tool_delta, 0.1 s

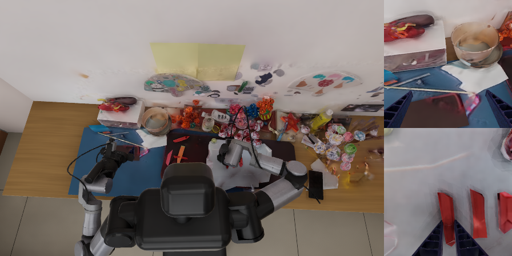R 180 1285 276, 0 99 14, 100 1 -6, 17. L -381 1128 330, 17 56 81, 98 1 -22, 103. Camera 1308, -2 94 35, 100 2 0

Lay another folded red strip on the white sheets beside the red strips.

R499500503500500500515
